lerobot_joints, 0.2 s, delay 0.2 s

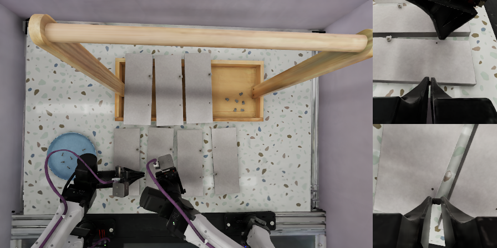R joints 63 100 65 -37 19 45, 185 -5 49, 42 11 -90, 26 -96 1, 13. L joints -13 87 23 11 71 50, 204 100 56, -2 -97 -26, -100 2 2, 4. Camera 378 -20 900, 1 -6 -100, -2 -100 5
{"right_j1.pos": 63.2, "right_j2.pos": 100.0, "right_j3.pos": 64.8, "right_j4.pos": -36.8, "right_j5.pos": 19.5, "right_j6.pos": 44.9, "right_grip.pos": 14, "left_j1.pos": -12.9, "left_j2.pos": 86.9, "left_j3.pos": 23.3, "left_j4.pos": 10.8, "left_j5.pos": 70.7, "left_j6.pos": 50.0, "left_grip.pos": 5}

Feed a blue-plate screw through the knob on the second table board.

{"right_j1.pos": 63.0, "right_j2.pos": 99.8, "right_j3.pos": 64.6, "right_j4.pos": -36.4, "right_j5.pos": 20.6, "right_j6.pos": 45.1, "right_grip.pos": 8, "left_j1.pos": -13.1, "left_j2.pos": 86.1, "left_j3.pos": 23.6, "left_j4.pos": 11.7, "left_j5.pos": 75.9, "left_j6.pos": 49.1, "left_grip.pos": 0}
